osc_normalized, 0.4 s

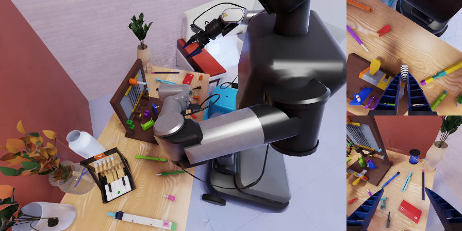R 334 -404 257, 73 33 -59, 40 -91 -2, 102. L 285 29 94, -9 -11 -99, -49 87 -6, 15. Camera 220 458 796, 13 -55 -83, -97 -22 -1

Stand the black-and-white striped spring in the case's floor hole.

[0.000, 0.000, 0.000, 0.000, 0.000, 0.000, -1.00, 0.275, -0.140, 0.439, -0.069, -0.228, 0.280, 1.00]
